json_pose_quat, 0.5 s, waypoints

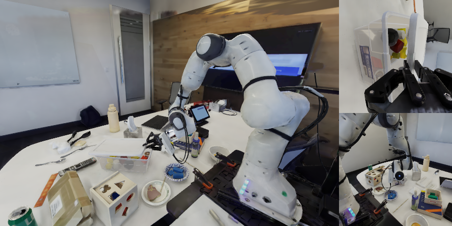R 586 116 142, 62 61 -50, 40 31 86, 19. Camera -94 563 658, 68 -65 -34, -68 -73 3
{"arm": {"position": [0.586, 0.116, 0.142], "rotation": [0.180, 0.358, 0.789, 0.465], "gripper": 0.019}}

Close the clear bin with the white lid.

{"arm": {"position": [0.558, 0.096, 0.145], "rotation": [0.192, 0.349, 0.797, 0.454], "gripper": 0.000}}
